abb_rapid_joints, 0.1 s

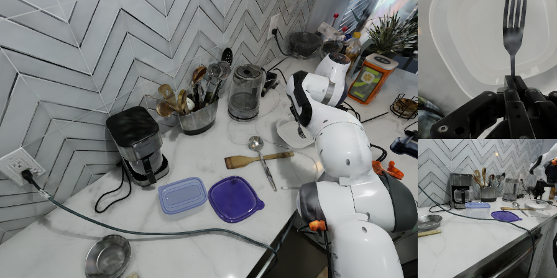R joints -31 53 -26 -51 28 112 -26, 602 -570 77, 19 -9 -98, 47 88 1, 6. Camera 245 192 782, 53 -39 -75, -60 -80 0
MoveAbsJ [-31.5,52.6,-26.5,-51.0,28.3,111.5,-26.0], vmax, fine, tool0;
g_MoveTo 6.5;

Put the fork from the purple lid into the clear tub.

MoveAbsJ [-30.2,51.5,-26.3,-55.6,28.4,115.7,-27.2], vmax, fine, tool0;
g_MoveTo 0.0;
